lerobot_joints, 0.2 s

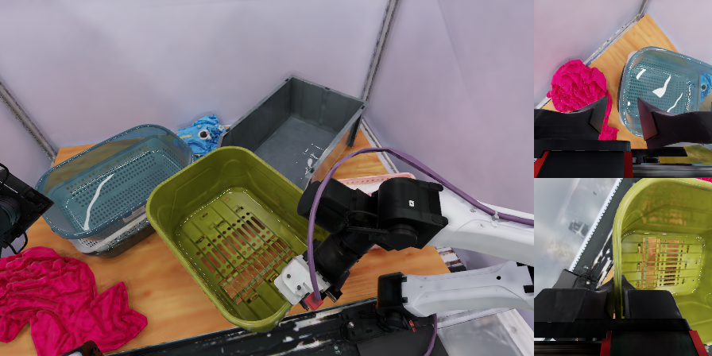R joints 62 52 54 -63 -27 -57, 49 -106 184, -20 60 -77, 84 52 18, 8. L joints 16 62 55 -30 -12 -26, 305 410 214, 69 40 -60, 64 -73 25, 61. Camera -121 -3 717, 63 -14 -76, -21 -98 0
{"right_j1.pos": 61.9, "right_j2.pos": 52.1, "right_j3.pos": 54.4, "right_j4.pos": -63.2, "right_j5.pos": -26.9, "right_j6.pos": -56.5, "right_grip.pos": 9, "left_j1.pos": 15.5, "left_j2.pos": 61.8, "left_j3.pos": 55.0, "left_j4.pos": -30.2, "left_j5.pos": -11.6, "left_j6.pos": -26.5, "left_grip.pos": 69}

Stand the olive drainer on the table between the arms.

{"right_j1.pos": 62.4, "right_j2.pos": 52.2, "right_j3.pos": 48.1, "right_j4.pos": -56.7, "right_j5.pos": -31.8, "right_j6.pos": -58.7, "right_grip.pos": 0, "left_j1.pos": 14.5, "left_j2.pos": 61.5, "left_j3.pos": 51.7, "left_j4.pos": -26.4, "left_j5.pos": -12.6, "left_j6.pos": -27.4, "left_grip.pos": 68}
